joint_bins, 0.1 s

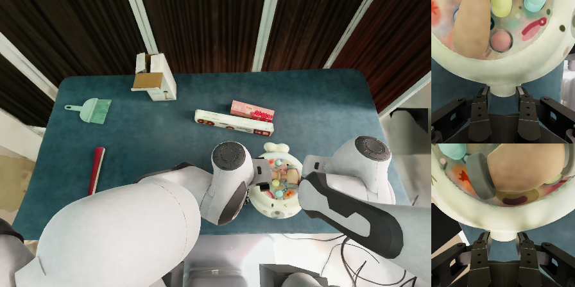R joints 6 -15 -16 -168 -5 147 -119, 306 -292 102, -10 3 -99, 93 -35 -11, 33. L joints -24 3 -20 -152 -19 162 12, 325 -68 103, 2 -18 -98, -99 -11 0, 33. Camera 150 7 871, 40 3 -92, 2 -100 -2

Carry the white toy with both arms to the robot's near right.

123 132 120 129 123 130 114 0 120 134 128 132 141 131 102 0
